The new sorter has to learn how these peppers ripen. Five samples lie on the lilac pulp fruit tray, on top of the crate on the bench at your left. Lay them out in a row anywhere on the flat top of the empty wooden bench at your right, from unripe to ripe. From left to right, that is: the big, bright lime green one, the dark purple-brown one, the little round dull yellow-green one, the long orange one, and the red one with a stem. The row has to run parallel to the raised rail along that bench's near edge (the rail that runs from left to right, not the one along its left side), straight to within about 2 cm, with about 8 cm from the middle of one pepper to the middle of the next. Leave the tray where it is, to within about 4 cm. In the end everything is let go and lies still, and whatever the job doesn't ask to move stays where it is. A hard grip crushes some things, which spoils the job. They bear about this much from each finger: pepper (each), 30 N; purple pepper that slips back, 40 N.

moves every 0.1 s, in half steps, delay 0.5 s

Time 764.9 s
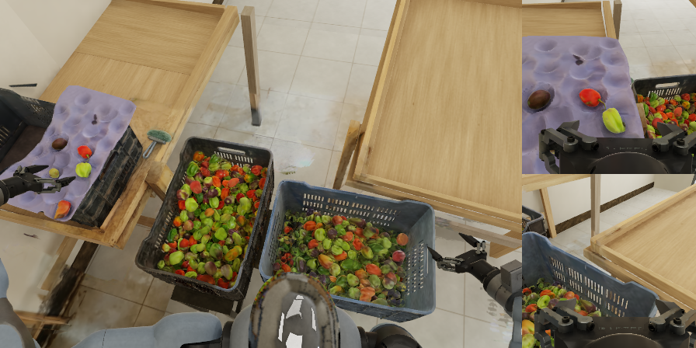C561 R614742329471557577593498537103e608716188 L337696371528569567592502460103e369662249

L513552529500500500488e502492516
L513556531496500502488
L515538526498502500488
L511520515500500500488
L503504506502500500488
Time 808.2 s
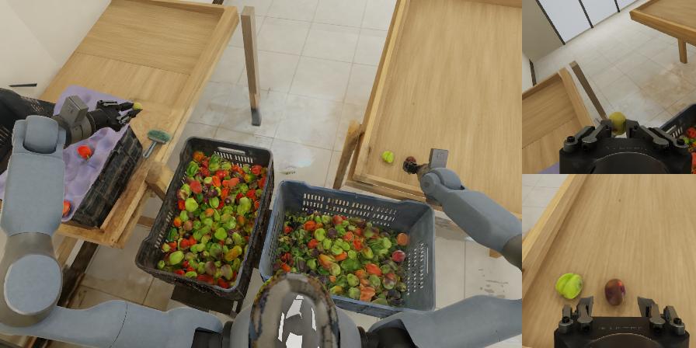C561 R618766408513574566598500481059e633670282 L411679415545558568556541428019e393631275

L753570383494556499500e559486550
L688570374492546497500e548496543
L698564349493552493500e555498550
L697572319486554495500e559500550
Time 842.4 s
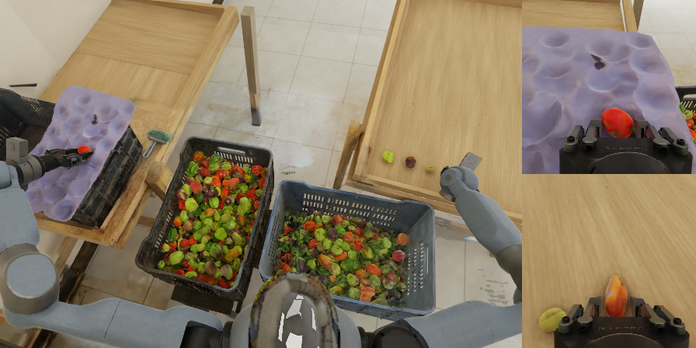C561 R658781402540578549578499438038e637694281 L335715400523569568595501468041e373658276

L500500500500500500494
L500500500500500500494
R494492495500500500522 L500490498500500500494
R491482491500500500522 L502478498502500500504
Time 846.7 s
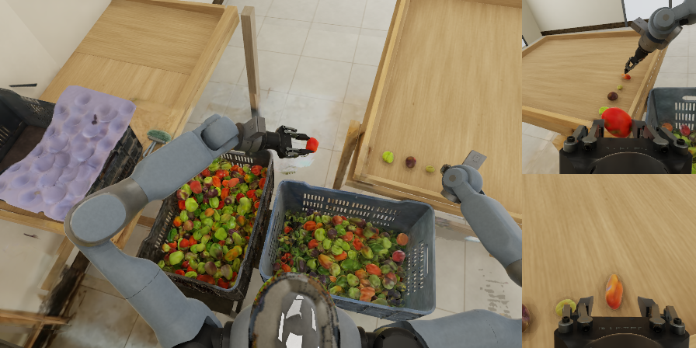C561 R653767396540578549578499438060e639691272 L531706383584553513500524403036e404643310

hold
hold
hold
hold
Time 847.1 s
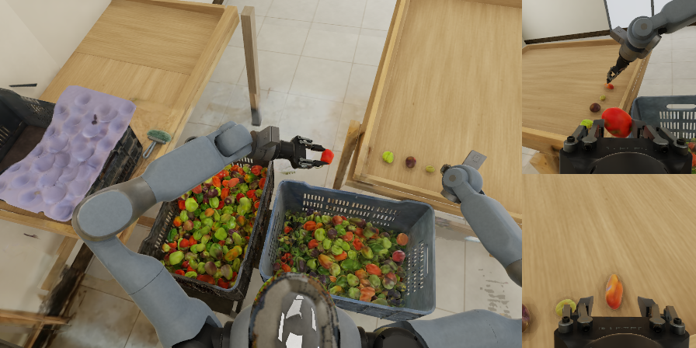C561 R652767396540578549578499438060e640691271 L533706380585552511498523403036e406643312

R494498501502498502500e500498496
R480494502505496507500e503494486
R458486502511492513500e505490474
R431478503516486522500e506488460
R405472500519482528500e507490450
R384466494523480532500e508496442
R358458490524478539500e506504436
R333450485527476547500e504516436
R313434481531472551500e502526436
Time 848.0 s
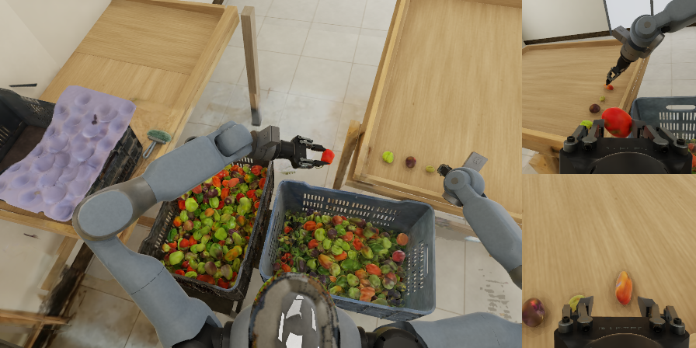C561 R645765396529578556581511443060e640690267 L533706380585552511498523403036e406643312

R302420470533472554500e498536439
R293402463533472556500e497546449
R292388455532470558500e494560459
R288358450538468562500e491570469
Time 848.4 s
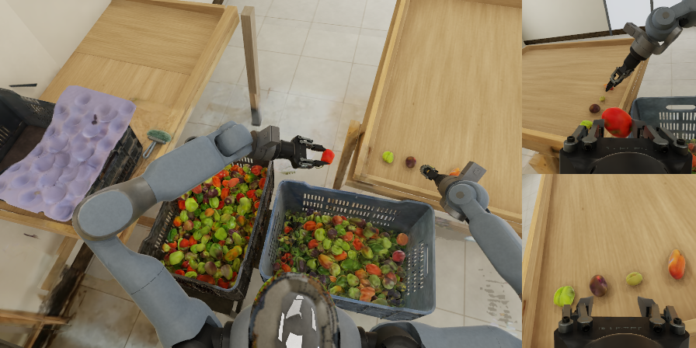C561 R612755394493567574579549463060e641692253 L533706380585552511498523403036e406643312

R311358439533470556500e492562481
R351370439527474547500e491552491
R381386442524478539500e492546497
R416414451517484528500e494534501
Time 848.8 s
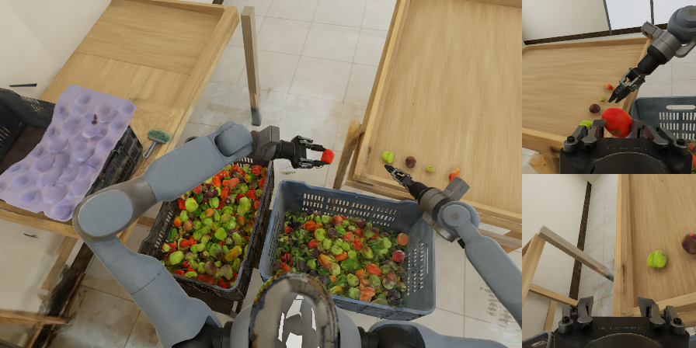C561 R578739388460543581561579488060e641699245 L533706380585552511498523403036e406643312

R451448469510490517500e496520502
R481478488503496506500e498508502
R498496498
hold
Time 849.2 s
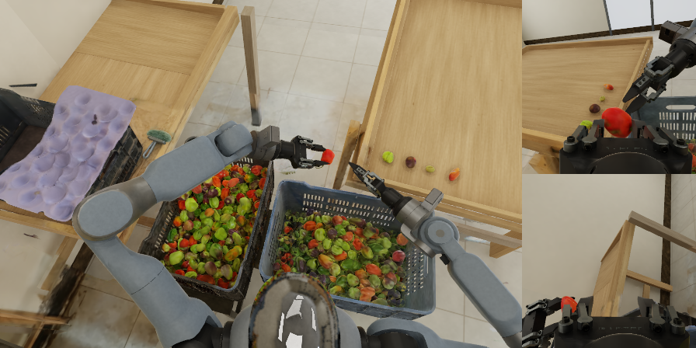C561 R544710375434505575527595517060e639710241 L533706380585552511498523403036e406643312

hold
hold
hold
R493498507500500500495
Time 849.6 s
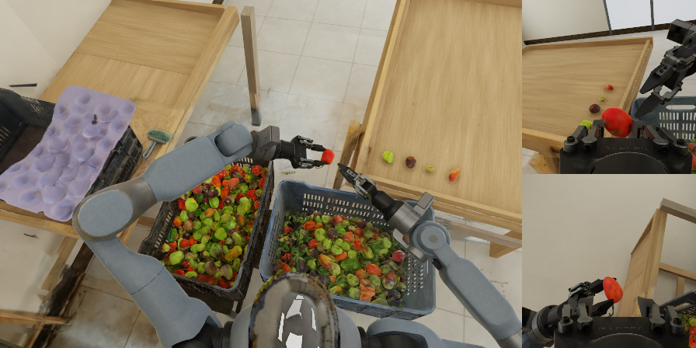C561 R540706372432500573521596520060e639713242 L533706380585552511498523403036e406643312

R486498515500500500495
R486498517500500500490
R488500517500500500493
R490500515500500500495
R497502512e499522510
R497512510498500496495e493632493
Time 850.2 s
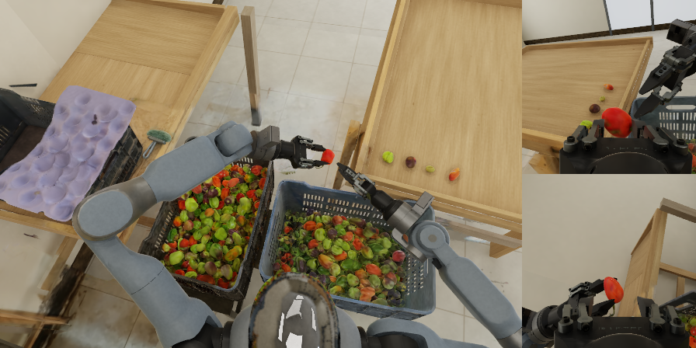C561 R538705373432499573521596520057e640707244 L533706380585552511498523403036e406643312

R501508512e489678485
R503506514e485678488
R501508514e483684490
R499508514e479690492
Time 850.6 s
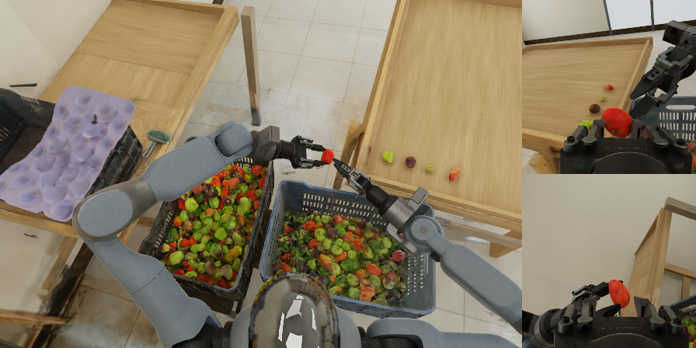C561 R535704376431499572521595521050e642690251 L533706380585552511498523403036e406643312

R497508514e477696494
R495506514e472700495
R495508514e470704495
R497506512e467704493
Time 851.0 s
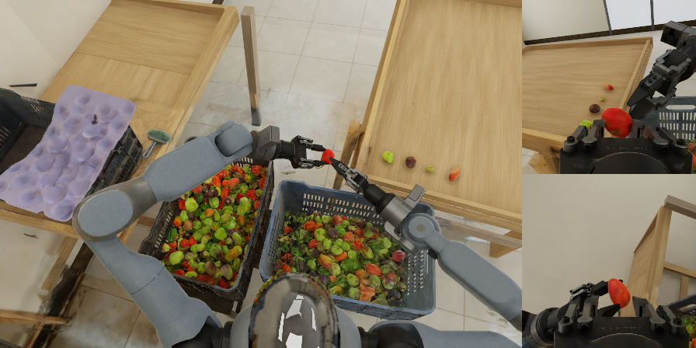C561 R534704377431499572521595521046e642692253 L533706380585552511498523403036e406643312

R497502510e465706492
R497498510502502500495e463712492
R495500510500502500495e458720494
R493502509500500500490e456724494
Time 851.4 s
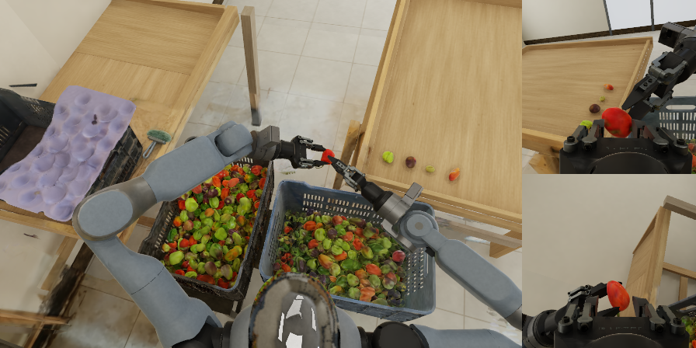C561 R533705379431499573521596521046e642695255 L533706380585552511498523403036e406643312

R495498510500500500490e454730493
R499500508500502500490e453730489
R501498506500502500490e453728483
R500500502500500500490e453728483
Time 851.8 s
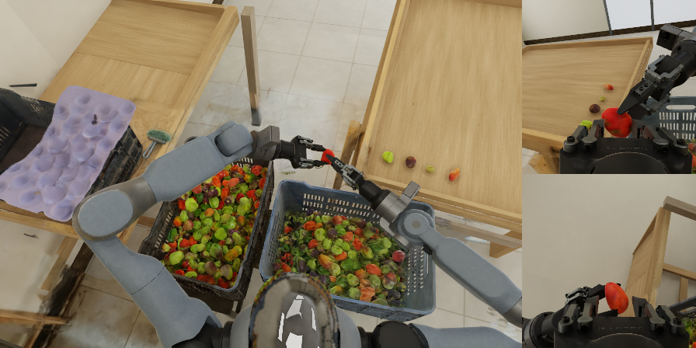C561 R532705380432500573521596520042e641696258 L533706380585552511498523403036e406643312

R500498502500500502490e454726481
R500498502502500502490e454726481
R500498502502500500490e454726481
R500498500500500500490e454726481
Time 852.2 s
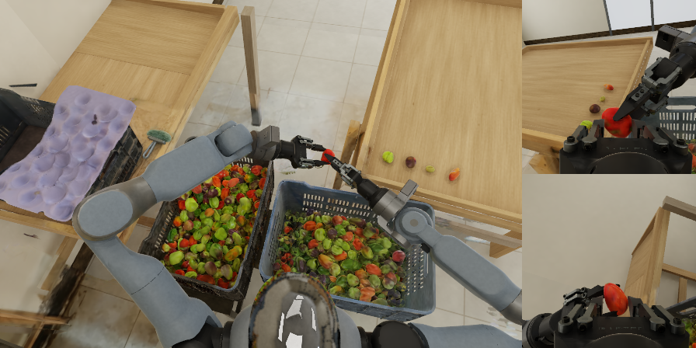C561 R531705381432500573522595520029e641697259 L533706380585552511498523403036e406643312

R500498500500500500490e454726481
R500498500500500500495e454726481
R500498500500500500495e454726481
R500500500500500500495 L500502500500500500540
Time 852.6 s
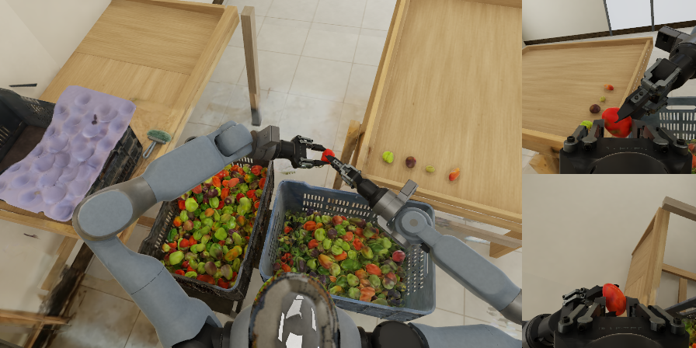C561 R531705381432499573521595521024e641697259 L533706380585552511498524403036e406643312

R500500500500500500505 L500502500500500500540
L500502500500500500540
L500500500500500500521
L500500500500500500509
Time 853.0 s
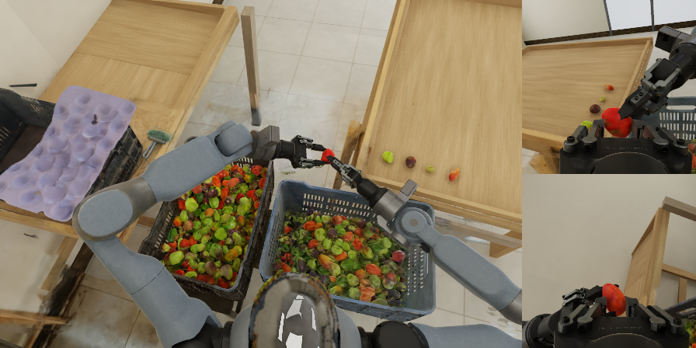C561 R531705381432500573522596520024e641697259 L533706380585552511498523403036e406643312

hold
hold
hold
hold
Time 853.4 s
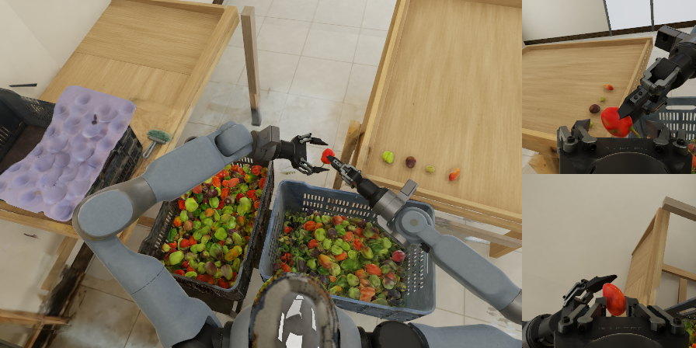C561 R531705381432500573522595520024e641697259 L533706380585552511498523403084e406644312

L462478496
L423454490
L442460500
L484486500
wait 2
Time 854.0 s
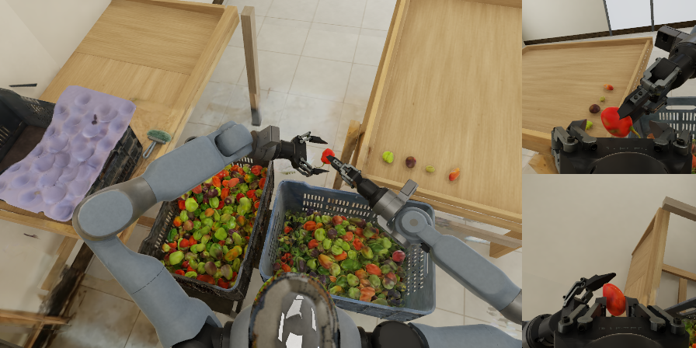C561 R531705381432500573522595520024e641697259 L529704379585552510497523403085e403643310

hold
R504500504e500500502
R516502516504502496500e500500502
R533506531511504491500e500502504
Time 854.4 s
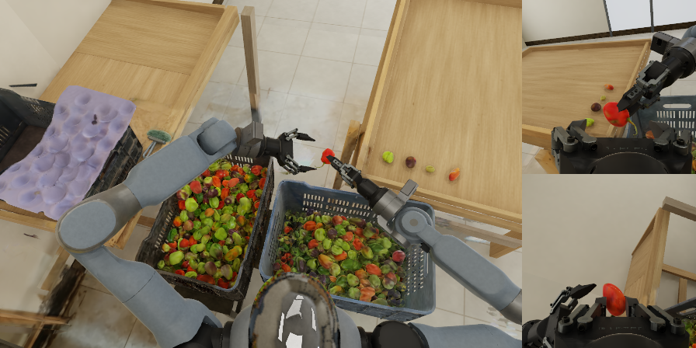C561 R531705382432500573522595520024e641697259 L524700379585552511498523403085e399643306

R551510547516506485500e500502504
R570518559516506480500e499502506
R588526567517508474500e499502506
R603534575519510468500e499502508
R617546576518510464500e499502510
R631560576514510461500e499502510
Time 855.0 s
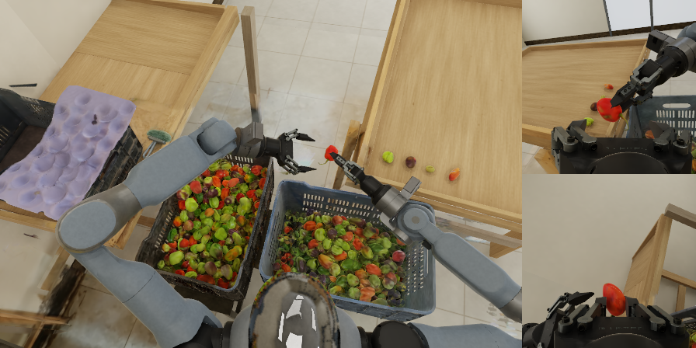C561 R536705386433498574528592527024e641697260 L524700379585552511498523403085e399643306

R646570571510512457500e499502510
R660584565505512452500e499502510
R673592554501510452500e499502510
R687600543495512451500e499504512
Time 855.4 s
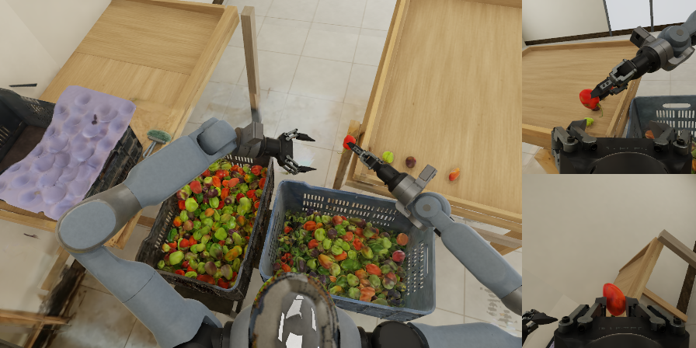C561 R555712400437503577549579537024e641698262 L524700379585552511498523403085e399643306

R696606528489514451500e499504510
R700606512485514452500e499502510
R704604495480514456500e499502512
R703598478476514459500e499502512
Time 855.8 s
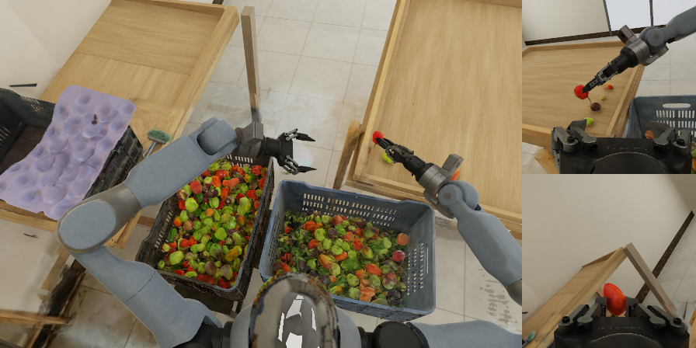C561 R589731413446522581577552537024e641698264 L524700379585552511498523403085e399643306

R696588466476516463500e499502510
R683576456475516467500e499502508
R662564448477514472500e499500508
R640550448480514478500e499500506
